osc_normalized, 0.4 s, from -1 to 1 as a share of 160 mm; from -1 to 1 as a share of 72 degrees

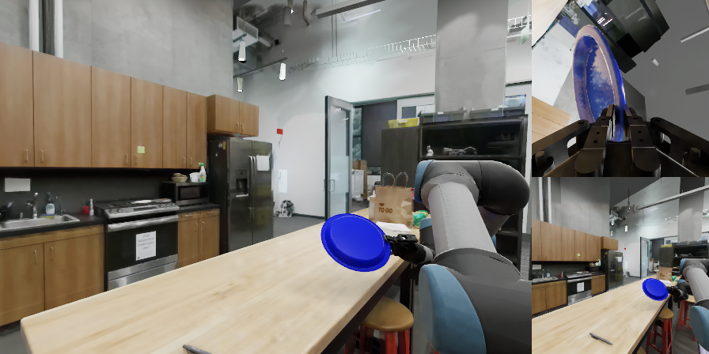R 358 -441 150, 45 80 40, -75 10 65, 10. Camera 162 468 386, 61 -79 -4, -79 -61 2

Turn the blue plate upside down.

[-0.058, -0.028, -0.314, 0.300, 0.240, -0.007, 0.99]
